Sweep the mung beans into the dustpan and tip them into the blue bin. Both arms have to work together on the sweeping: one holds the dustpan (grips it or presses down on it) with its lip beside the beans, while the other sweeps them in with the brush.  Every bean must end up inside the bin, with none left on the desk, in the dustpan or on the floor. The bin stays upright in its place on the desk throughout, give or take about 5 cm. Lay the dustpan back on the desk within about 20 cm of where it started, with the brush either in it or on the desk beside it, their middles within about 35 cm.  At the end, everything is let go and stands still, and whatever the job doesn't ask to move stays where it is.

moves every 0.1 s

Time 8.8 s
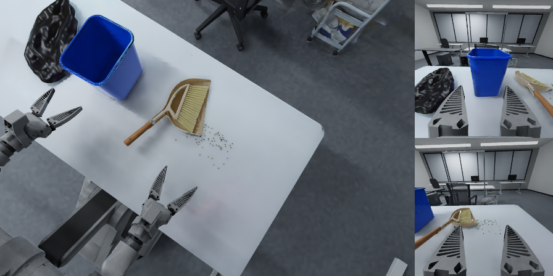C579 R482734257552537577583502444119e376682137 L375732331550537578584498446119e284677195

R500510511499499506486
R499521522499498512486
R500518527499498512493
R500516529499498513486
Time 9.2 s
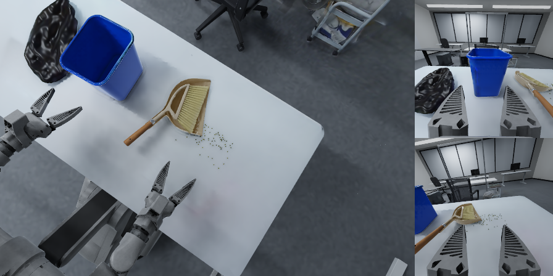C579 R481742264544546577583513445101e382695143 L375732331550537578584498446119e284677195

R499517531499498514486
R499513527500498511493e527546534
R498513527500498512487e530543540
R496518529498498515486
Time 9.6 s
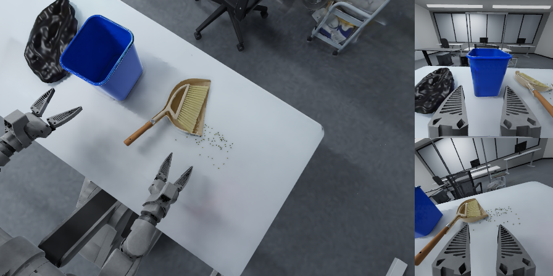C579 R479750274532555577580528447078e392713158 L375732331550537578584498446119e284677195

R498512525499499512492
R497509527500499513487
R493514529499498516486e554527533
R495508524499498511493e551519511
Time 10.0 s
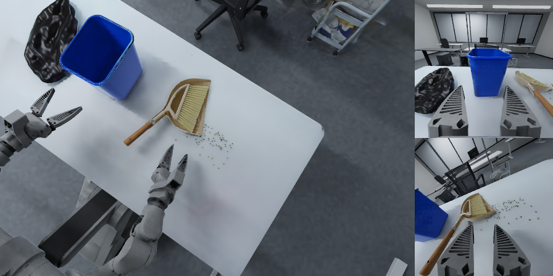C579 R476754284520560578575542449059e403724175 L375732331550537578584498446119e284677195

R489510519497498514496e553515505
R480513520497497518495e551513509
R470512518497497521500e539510515
R466510515496498522500e532506510
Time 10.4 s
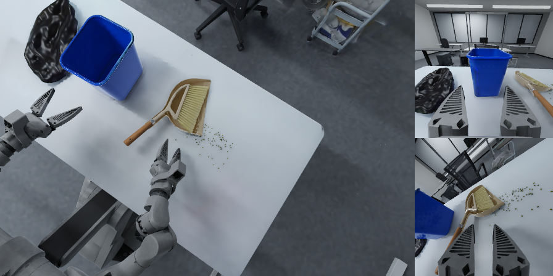C579 R467758290504565576567555450054e417728177 L375732331550537578584498446119e284677195

R472506511497498517500e525503500
R474504509497498515500
R470501509498498515500
R478500507499499511500e521498484
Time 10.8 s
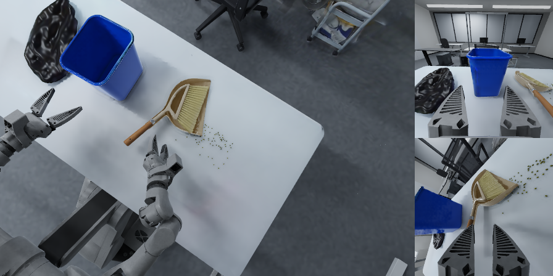C579 R455758295487566574555567450054e424728177 L375732331550537578584498446119e284677195

R480499506498499511500e526496480
R478499503497499512500
R481499504498499510500
R487498504499499507500e518496489
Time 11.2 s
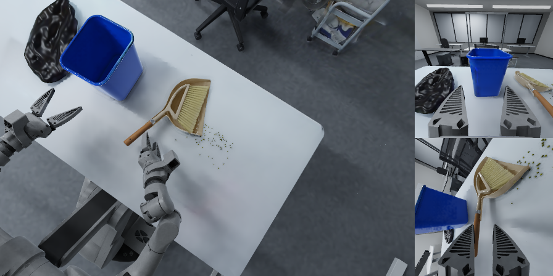C579 R446757297476564573545574450054e431727172 L375732331550537578584498446119e284677195

R489498503499499506500e522494486
R491498502499500505500
R490498502499500505500
R491498502499499505500e519494489
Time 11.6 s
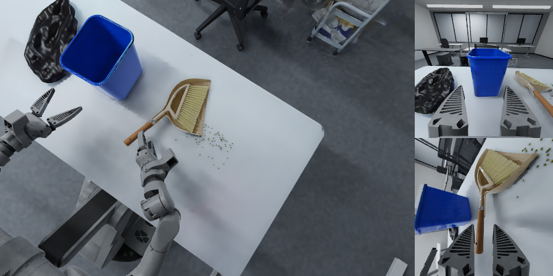C579 R442756298470563572540576449054e437726169 L375732331550537578584498446119e284677195

R494499502499499504500e525491486
R498500501
R496499501500500502500
R494497502500500503500e517492490
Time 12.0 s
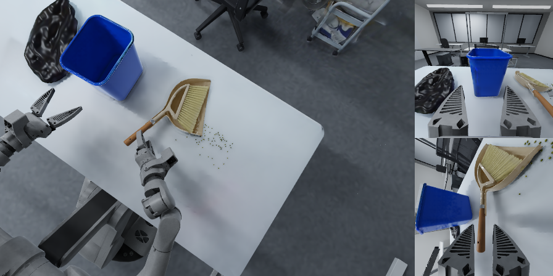C579 R440756298468562571537577449054e443724165 L375732331550537578584498446119e284677195

R494497502500500503500e523489487
R498500499
R498500499
R497500500e506497497
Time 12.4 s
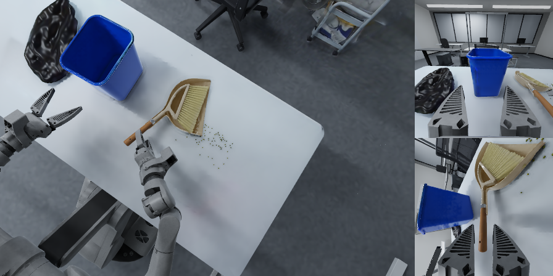C579 R440756299467562571536578449054e448721163 L375732331550537578584498446119e284677195

R497499500e506497497
R498500499
R497499500
hold
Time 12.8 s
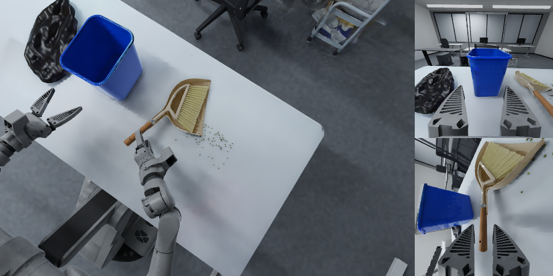C579 R439756298467562571536578449054e449721162 L375732331550537578584498446119e284677195

hold
hold
hold
R496507509
R492514518
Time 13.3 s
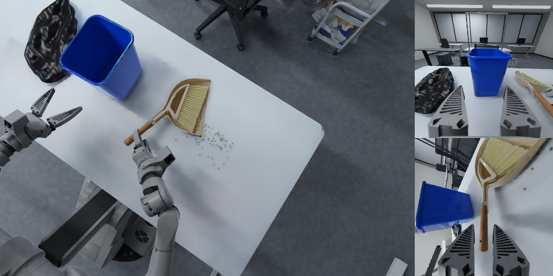C579 R437757300466562570536578449054e449721163 L375732331550537578584498446119e284677195

R496514521e510501511
R499510518e514498508
R505508510
R505505505
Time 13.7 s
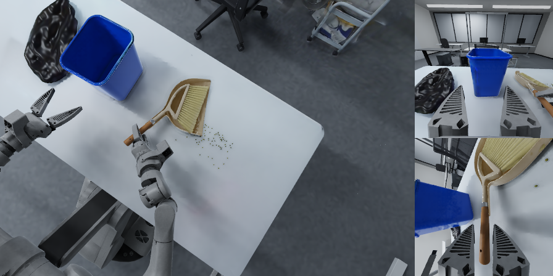C579 R435761305466562571536578449054e451721166 L375732331550537578584498446119e284677195

R504502503500500500460
R503502502500500500460e507497500
R502501501500500500464e506497499
R502501500500500499476
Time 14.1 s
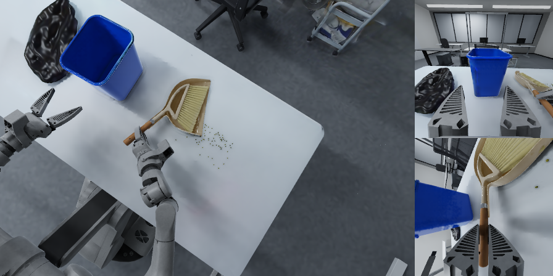C579 R435761306466562571535578449025e453721166 L375732331550537578584498446119e284677195

R502500500500500499476
R502500500500500499476
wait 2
R501495500
R501490500
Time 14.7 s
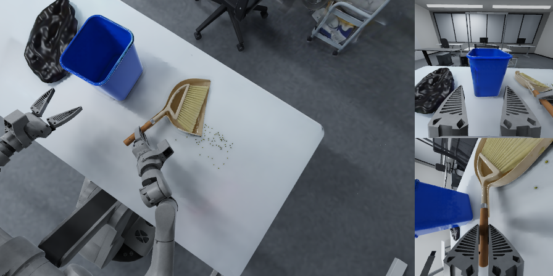C579 R435761306466562571536578449025e454720165 L375732331550537578584498446119e284677195

R510479497
R519472493e530482491
R524472490e536475487
R528475488
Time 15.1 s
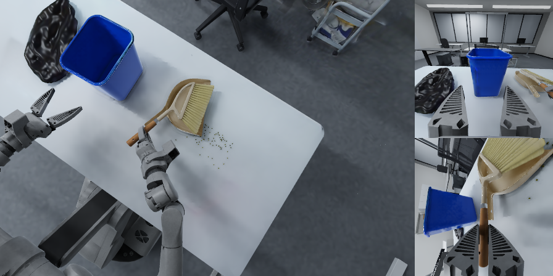C579 R443750303467562571536578449025e462715163 L375732331550537578584498446119e284677195

R518486491
R504497494
R498501497e510490494
R499501498e510490495
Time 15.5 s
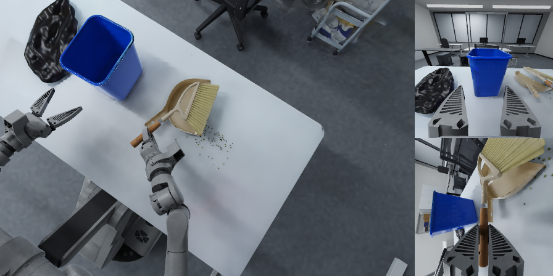C579 R447747302467562571537578449025e466711161 L375732331550537578584498446119e284677195

R498502498
R497501499
R496500500
R497500499
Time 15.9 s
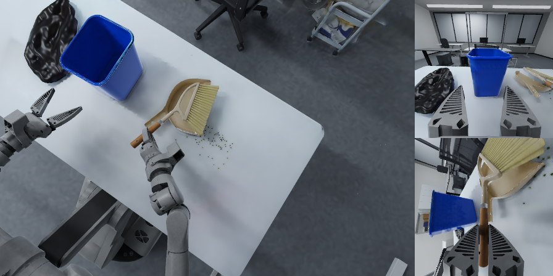C579 R446748301467562571537578449025e467710161 L375732331550537578584498446119e284677195

R499500500
hold
hold
hold
R511501489499502500490
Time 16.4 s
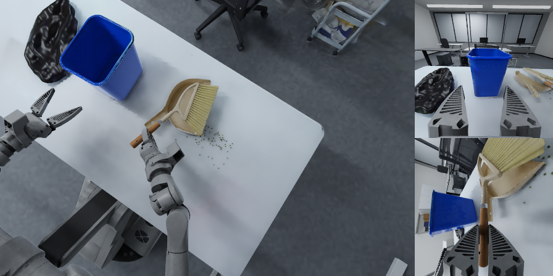C579 R447747301467562571536578449025e467709159 L375732331550537578584498446119e284677195

R522502479499503499490
R521505474498502498490
R518507472498502499490e497484475
R521506471498502499490e495484475
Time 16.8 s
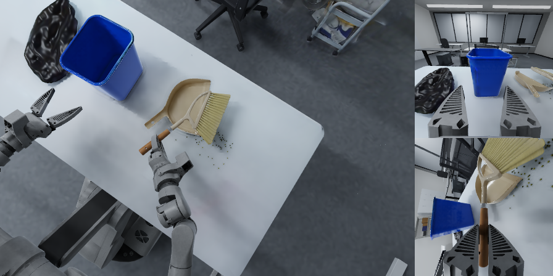C579 R457747293472563572535577447025e466705152 L375732331550537578584498446119e284677195

R519509471498502499490
R519508472498502499490
R523508471498503498490
R522507473498503498490
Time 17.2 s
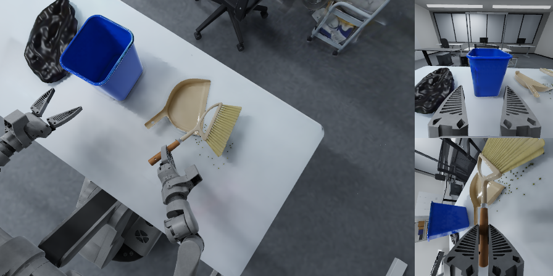C579 R466748283476565572535575444025e463702145 L375732331550537578584498446119e284677195

R521507473498503499490
R524507472498503498490
R523507474498502498490
R522509474499502499490
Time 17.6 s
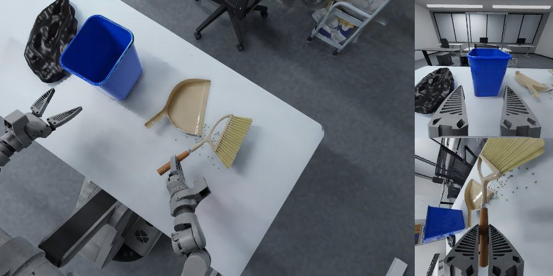C579 R475749273480566572535574442025e459700140 L375732331550537578584498446119e284677195

R525510473499503498490
R524512473498503498490
R523513474498503499490
R525515474498503499490
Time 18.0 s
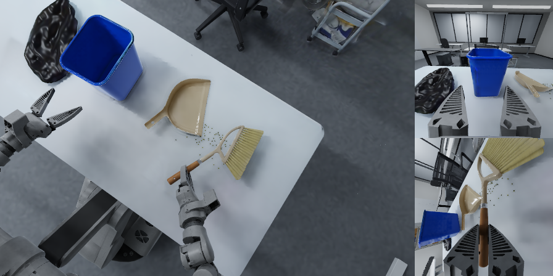C579 R485753264484567572534572440025e455700138 L375732331550537578584498446119e284677195

R524515475499503498490
R524514474499503498490
R524514473499503498490e496496494
R524514474498503498490e498495494
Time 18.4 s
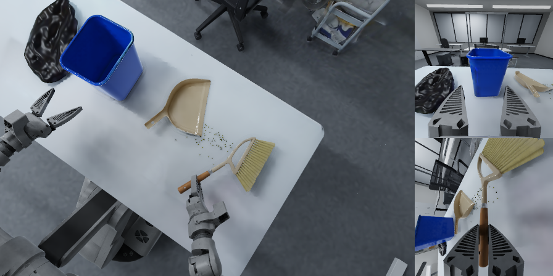C579 R494758255489568573533571438025e453700136 L375732331550537578584498446119e284677195

R522515475498502499490
R520514478498502499490
R519511481
R515507486500502499490e501493495
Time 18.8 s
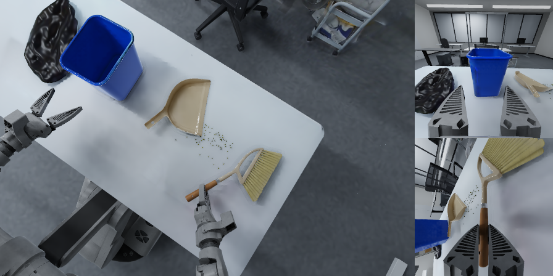C579 R501762247492569572532570436025e453699136 L375732331550537578584498446119e284677195

R510504491e502491493
R507508492
R507510493
R506511494499501499490
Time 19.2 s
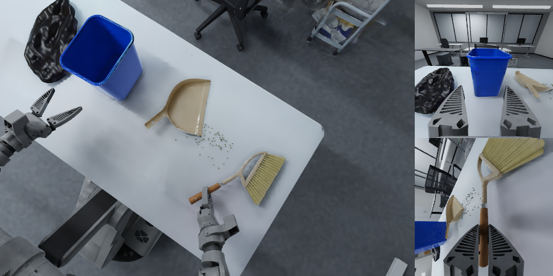C579 R504765245493569572532570436025e453698134 L375732331550537578584498446119e284677195

R504508496
R502506497e502493496
R501505498e503492495
R501509496
